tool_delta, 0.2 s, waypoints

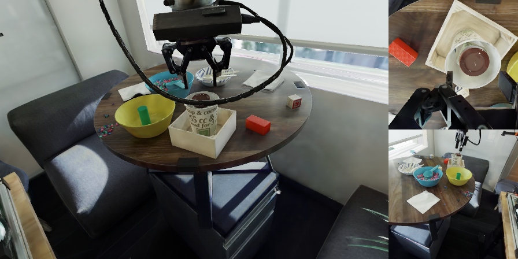R -9 219 472, 0 99 14, -100 0 4, 62. Camera 383, -7 59 80, 99 11 0

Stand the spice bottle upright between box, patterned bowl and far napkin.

R507502531500500502499
